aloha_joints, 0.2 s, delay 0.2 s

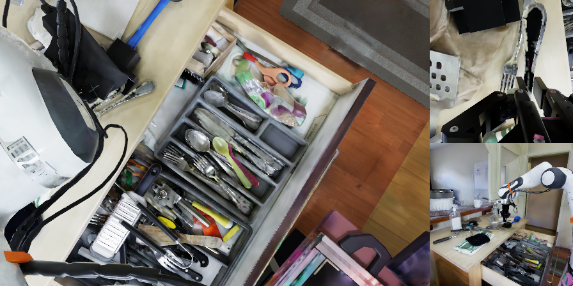R joints -6 21 -7 -97 7 117 -98, 640 -119 111, 0 6 -100, -99 14 1, 16. Camera 411 -227 750, 2 -1 -100, -75 -66 -1
[-0.098, 0.360, -0.119, -1.696, 0.116, 2.046, -1.703, 0.19]

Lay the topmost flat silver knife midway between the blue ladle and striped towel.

[-0.114, 0.569, -0.055, -1.394, 0.144, 1.939, -1.874, 0.00]
